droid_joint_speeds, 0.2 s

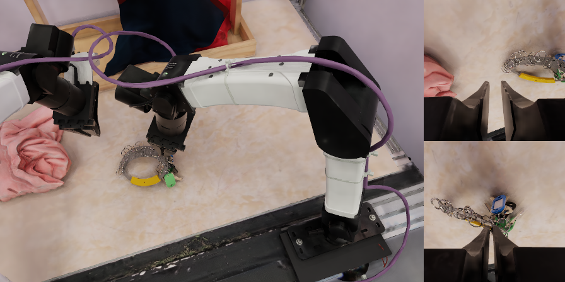R joints 50 106 83 -53 13 84, 262 -3 90, 30 4 -95, -56 -80 -21, 6. L joints -25 99 82 -50 4 -4, 336 135 130, 32 -22 -92, -39 -92 9, 16. Camera -118 3 724, 50 -15 -85, -30 -95 -1

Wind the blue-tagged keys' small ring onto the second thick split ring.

[0.27, 0.07, -0.01, 0.03, 0.65, 0.08, 1.00, -0.13, 0.28, 0.36, -0.27, -0.04, -0.19, 0.82]
